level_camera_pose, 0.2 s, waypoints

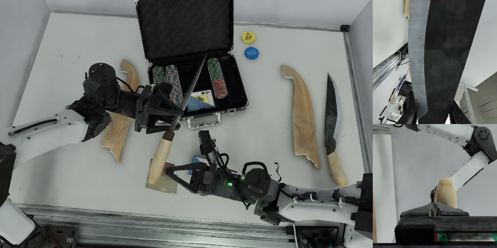R -29 633 145, -97 -8 21, 6 -99 -11, 4. L -23 617 269, 95 6 -29, 17 -92 35, 42. Camera 851, 0 92 38, 100 0 0
R493658286403492521506401489004 L494654317595506471517408535042

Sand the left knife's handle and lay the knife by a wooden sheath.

R492657280401490505510401488000 L494655318596507473516408536027
